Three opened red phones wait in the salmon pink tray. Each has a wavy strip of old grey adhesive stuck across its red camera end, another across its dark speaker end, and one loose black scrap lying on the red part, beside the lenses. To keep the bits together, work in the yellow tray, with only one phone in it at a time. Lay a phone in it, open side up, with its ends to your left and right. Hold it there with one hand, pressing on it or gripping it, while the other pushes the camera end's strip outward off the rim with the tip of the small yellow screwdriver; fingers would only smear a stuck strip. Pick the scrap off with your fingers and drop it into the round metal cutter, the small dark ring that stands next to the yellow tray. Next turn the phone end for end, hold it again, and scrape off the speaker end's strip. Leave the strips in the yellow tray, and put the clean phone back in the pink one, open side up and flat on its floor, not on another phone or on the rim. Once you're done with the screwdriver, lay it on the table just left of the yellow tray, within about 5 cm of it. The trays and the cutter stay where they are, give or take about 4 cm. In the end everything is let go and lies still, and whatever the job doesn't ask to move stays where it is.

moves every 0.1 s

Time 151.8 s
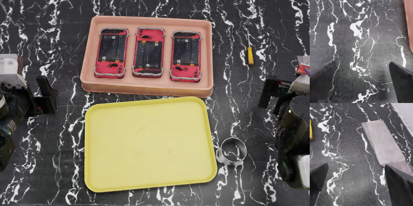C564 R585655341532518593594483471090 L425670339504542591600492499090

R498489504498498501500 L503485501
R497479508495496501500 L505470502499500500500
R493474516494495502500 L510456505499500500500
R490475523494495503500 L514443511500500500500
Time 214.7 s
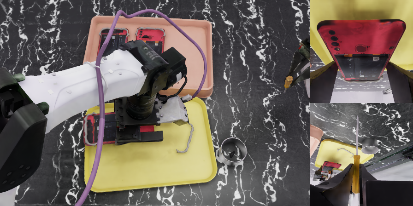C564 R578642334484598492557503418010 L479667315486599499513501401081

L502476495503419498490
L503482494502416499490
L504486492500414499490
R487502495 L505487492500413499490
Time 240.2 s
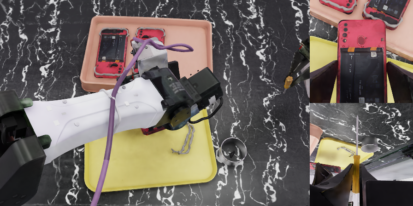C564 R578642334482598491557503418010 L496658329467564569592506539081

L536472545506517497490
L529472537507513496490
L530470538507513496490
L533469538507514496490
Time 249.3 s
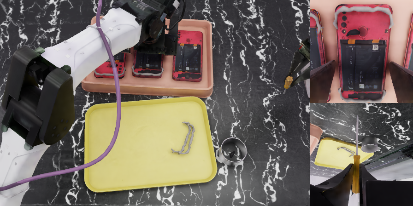C564 R578642334482598491557503418010 L496668369496584554600505499089

L503470500503502496500
L503472502504501496500
L503479504504501497500
L502492503
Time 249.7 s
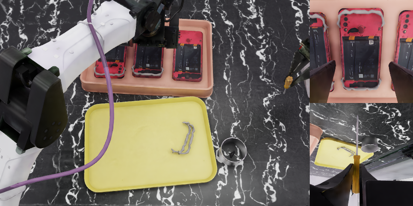C564 R578642334482598491557503418010 L496659369501582557600501498089

L500504502
L499510500
L499510501
L499510501
L499510500
L500509500
L500509500
L500509500
L500509500
L499516503
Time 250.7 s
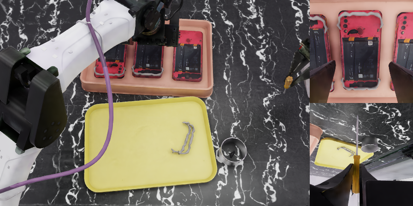C564 R578642334482598491557503418010 L497659369501582557600500498089

L498521505
L498521505
L498519504
L500514504
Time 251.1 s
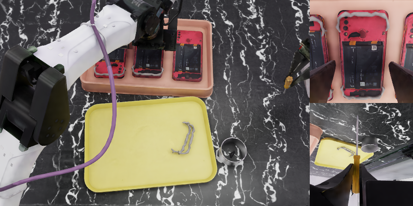C564 R578642334482598491557503418010 L496665370500583556600502498089

L501511503
L501510503
L501511502
L500511501
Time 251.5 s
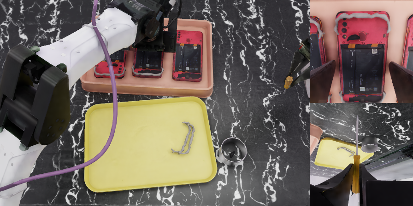C564 R578642334482598491557503418010 L496668371500582557600501498089

L500512501
L500509500
L501506501
L500504500
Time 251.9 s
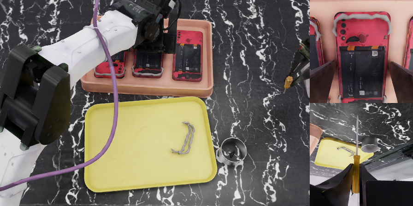C564 R578642334482598491557503418010 L496670371500582557600501498089

L500504499
L500504498
L500504499
L500504498
L499504498
L499504498
L499504498
L499504498
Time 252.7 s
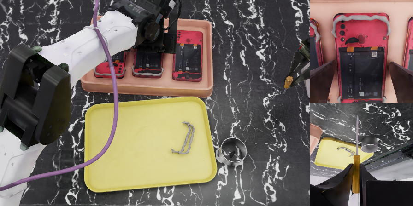C564 R578642334482598491557503418010 L496670372501582558600501498089

L499504498
L499504498
L500503500500500500500
L501501503501500499500
L501501503501500499473
L501501502500500499473
L500501501500500499479
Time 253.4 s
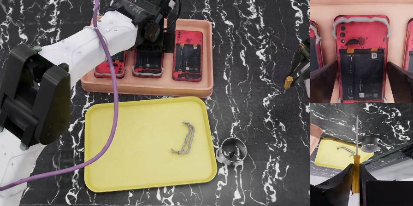C564 R578642334482598491557503418010 L496670372501581558600501497081

L500501500500500499482
L500501500500500499482
L500501501500500499482
L499491500
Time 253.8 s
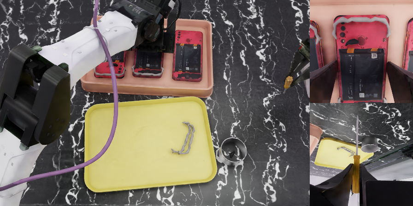C564 R578642334482598491557503418010 L496670372501581559600500497081

L499481499499499500490
L499464498
L498448497498498501490
L499442498
L500440500
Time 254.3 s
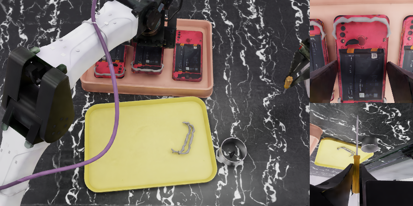C564 R578642334482598491557503418010 L496662372500583555600502497081

L499454498
L498469497
L499478498
L501478501503498498490
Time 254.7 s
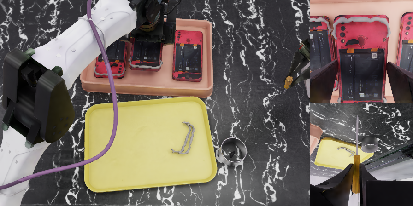C564 R578642334482598491557503418010 L495659370499585553600503497081

L503476504504498497490
L504476505505498497490
L503481505504499498490
L501491502
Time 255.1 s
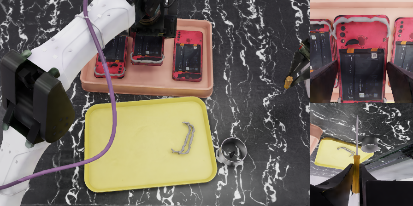C564 R578642334482598491557503418010 L496653371500583555600501498081

L499496500
hold
hold
hold
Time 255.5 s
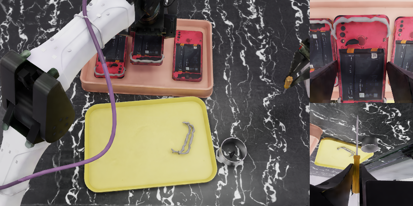C564 R578642334482598491557503418010 L496653371500583555600501498081

hold
hold
hold
hold
hold
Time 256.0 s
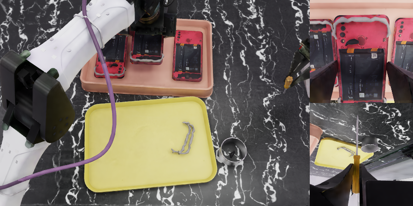C564 R578642334482598491557503418010 L495653371500583556600501499081

hold
L500500490500507500490
L499498480500514500490
L498496470500522499490
L501479468503527496490
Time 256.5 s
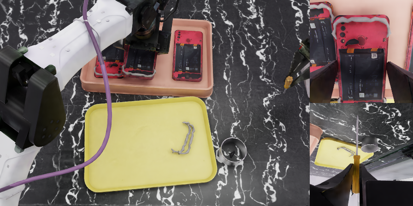C564 R578642334482598491557503418010 L491661363498587549599508490081

L508463474507530491490
L512461477509532490490
L512470477507533491490
L511481474505534493490
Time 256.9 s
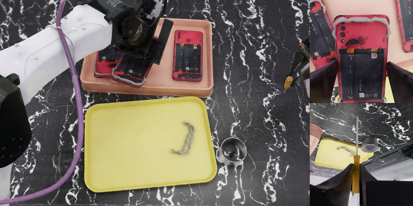C564 R578642334482598491557503418010 L490654357513585550595504469081

L510489472503535494490
L510490471503535494490
L509488471503535493490
L508485472504535493490
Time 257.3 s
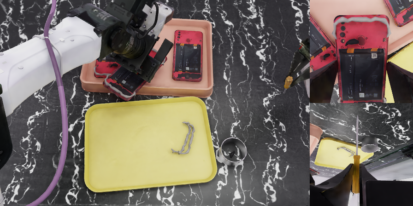C564 R578642334482598491557503418010 L490656348528586542581503441081

L507484472504534492490
L506486471503534493490
L505488470503534493490
L504489468502535493490
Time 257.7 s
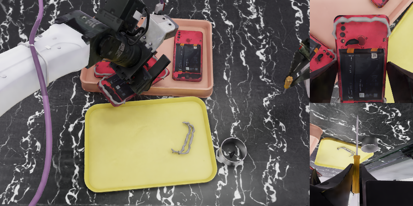C564 R578642334482598491557503418010 L489655342539586533562503421081

L503491465501535493490
L502491464500535493490
L501493461499535494490
L500495458498535494490
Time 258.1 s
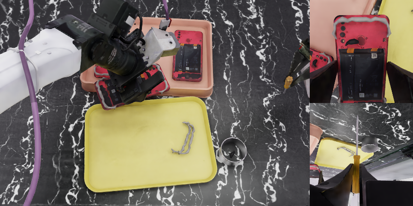C564 R578642334482598491557503418010 L489654336548585522537503407081

L499500454498535494490
L498504451497535494490
L497511451497531494490
L499514455496527494490
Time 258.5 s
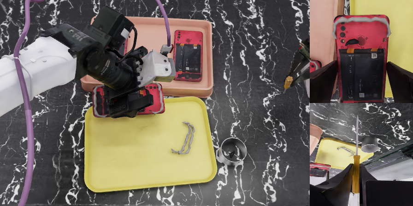C564 R578642334482598491557503418010 L487658327551586508512502401081

L501515458496522494490
L503511465497518493490
L505505471498515492490
L508502475499512491490
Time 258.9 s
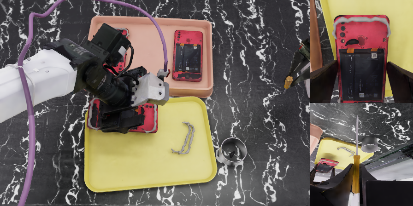C564 R578642334482598491557503418010 L484664321549587500501500400081

L510499479499511490490
L510499479498509490490
L509500479498509491490
L509500479498508491490
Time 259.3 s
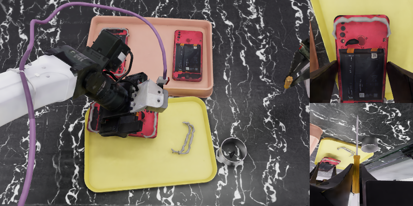C564 R578642334482598491557503418010 L484667319550586499496501400081

L509500479498508492490
L509499480497508492490
L509496482497507491490
L508495483497506491490
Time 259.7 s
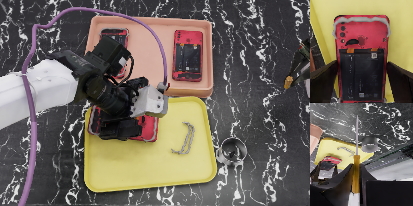C564 R578642334482598491557503418010 L485668318550586498494501400081

L508495483497506492490
L507494483497506492490
L508493484497505492490
L508493484497505492490
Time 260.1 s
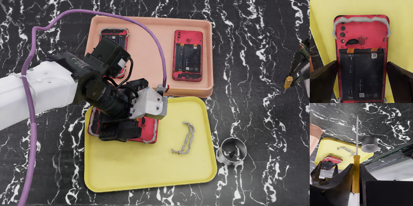C564 R578642334482598491557503418010 L485669318551586498492502400081

L508493485496505493490
L508494489497504494490
L506497493497503495490
L503499495498501498490
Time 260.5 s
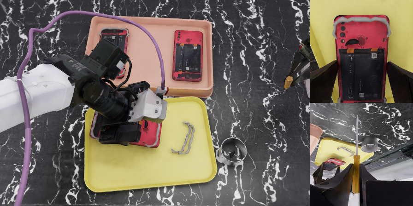C564 R578642334482598491557503418010 L487667314556583494489500401081

L501500497
hold
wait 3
L501507501500500500490
L503514500500501500490
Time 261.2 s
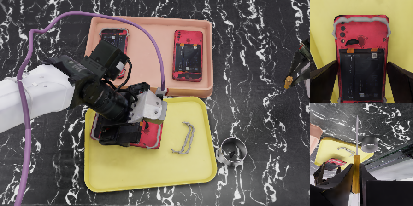C564 R578642334482598491557503418010 L487668314556582493488500401081

L504520500
L505523500499502501490
L504523501
L502522501
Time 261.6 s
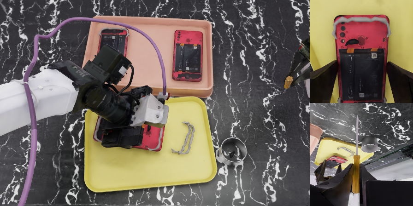C564 R578642334482598491557503418010 L488671314557582493487501401081

L500518501
L500514500
L500513500
L499513500
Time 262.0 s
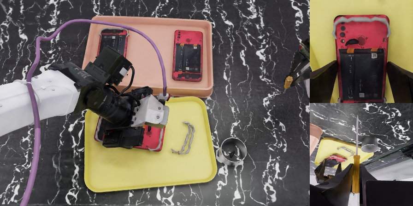C564 R578642334482598491557503418010 L489672314557582493487501401081

L499513499498501501514
L499513499498501502510
L498511499498501502509
L498508499
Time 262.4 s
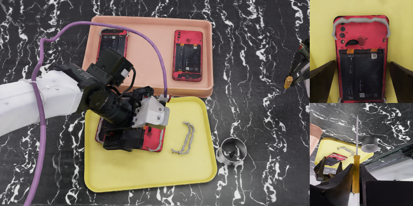C564 R578642334482598491557503418010 L489674314557582492486501401089

L498505499
L497504499
L497504498
L497491498499499503500
L497479498499499504500
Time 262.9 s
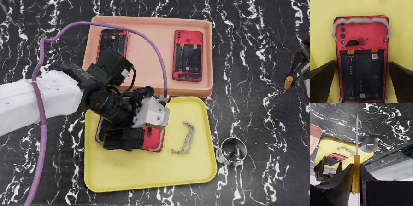C564 R578642334482598491557503418010 L489674314557582492485500401089

L497476498500499512500
L499475500503499519500
L498480502506499526500
L492489500505497530500
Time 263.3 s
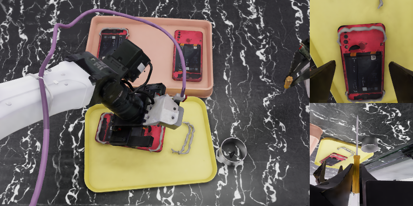C564 R578642334482598491557503418010 L493667314546588492481501402089

L485495499505495534500
L481495501506494535500
L481491502507494535500
L481488503508494534500
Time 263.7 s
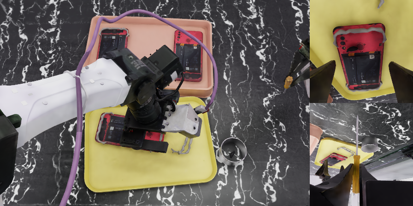C564 R578642334482598491557503418010 L494667313520598495480499402089

L480487503508494533500
L479487503508494531500
L479487502505474524500
L480486502502453517500
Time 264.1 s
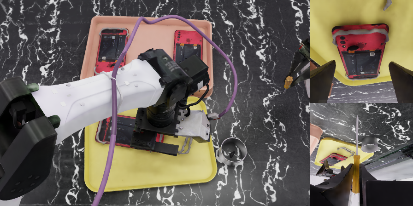C564 R578642334482598491557503418010 L494667313497600499488499401089

L481485502502435511500
L484485502502425508500
L485487502502420507500
L489488500501419506500
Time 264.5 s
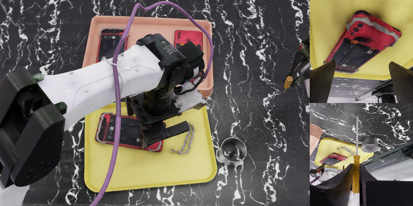C564 R578642334482598491557503418010 L490666313493600495549499413089

L493489498501418505500
L496489497500418504500
L498490498500418503500
L497490498500418503500
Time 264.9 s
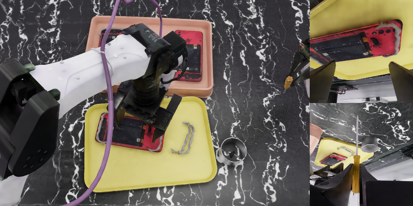C564 R578642334482598491557503418010 L489667310494599488592501460089

L499487500502418502500
L503480505506417501500
L506477508508417500500
L506478511508417500500
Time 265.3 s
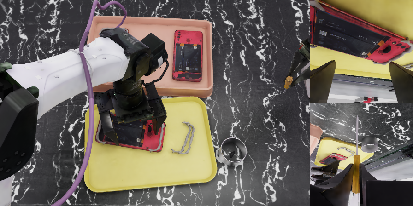C564 R578642334482598491557503418010 L490668306498599484595507531089

L505482512507417500500
L504485513506416501500
L498488515506433500500
L493489517506451500500
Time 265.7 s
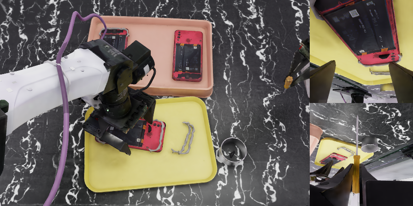C564 R578642334482598491557503418010 L492667306505599487551509586089

L490490516506468499500
L489491515505478500500
L488491512505483500500
L488490511505486500500
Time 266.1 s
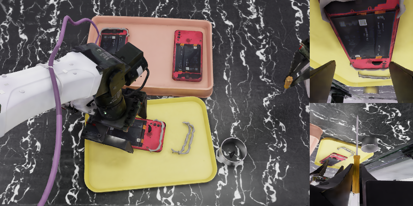C564 R578642334482598491557503418010 L491668308508599489528508596089

L486490509505487500500
L485489509505487500500
L487488509506490500500
L491487508506492500500
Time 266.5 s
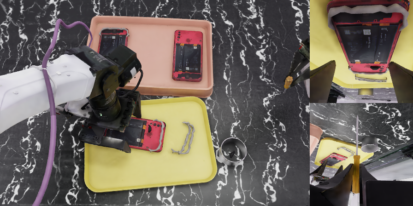C564 R578642334482598491557503418010 L489669309508599490521508597089

L493487508505494500500
L493487507505495500500
L493488507505495501500
L493488506505496501500
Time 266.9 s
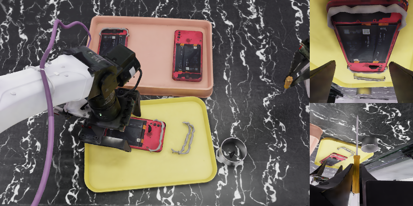C564 R578642334482598491557503418010 L489668309510599491519507598089

L493488506504496501500
L494493504503497501500
L494499502501498502500
L496503500
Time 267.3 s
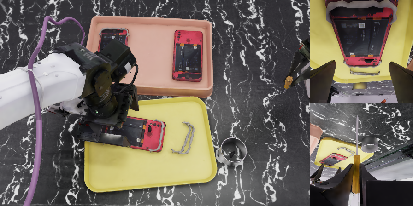C564 R578642334482598491557503418010 L488665311511599495516503599089

L497503499
L499502499
L499502499
L500502498
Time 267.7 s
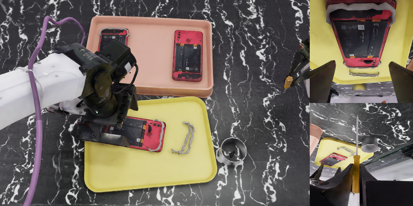C564 R578642334482598491557503418010 L488665311510599496515503599089

L500502498
L500502498
L500502498
L500502498
L500502498
L500502499
L500502499
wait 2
L499509500
L497514501500499500500
L497516502
L499515505
L502511509503498498500
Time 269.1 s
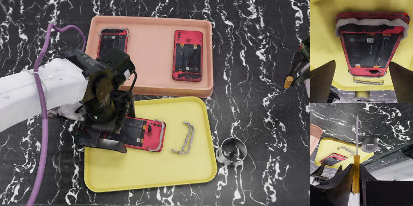C564 R578642334482598491557503418010 L486670309508599492515506599089

L503510510503498498500
L502510509503499498500
L502508509503499498500
L501509508
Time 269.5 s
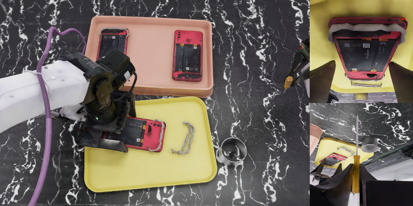C564 R578642334482598491557503418010 L486672310509599494515505599089

L501510506
L500509504
L500506504
L500504504
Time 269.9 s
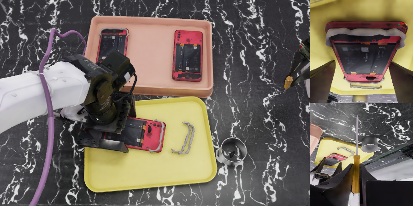C564 R578642334482598491557503418010 L486674310509599494515505599089

L500504504
L500504504
L500504504
L500504503
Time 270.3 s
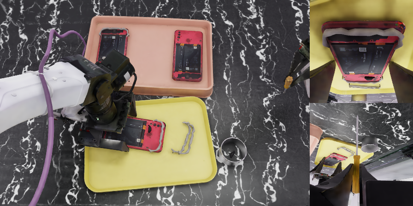C564 R578642334482598491557503418010 L487674311510599495514503599089

L499504502
L498503500
L498503500
L498503499
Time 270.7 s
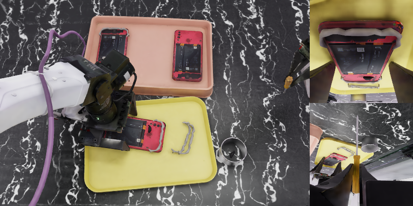C564 R578642334482598491557503418010 L487674312511599496514503599089

L498503499
L498503499
L498503499
L498503499
L498503499
L498503499
R487501496 L500503501500499500500
R474503491 L501502502501499498500
R462505486 L501502502501499499473
R453502484 L501502501501499499473
R452498486504502500490 L500502501501500500479
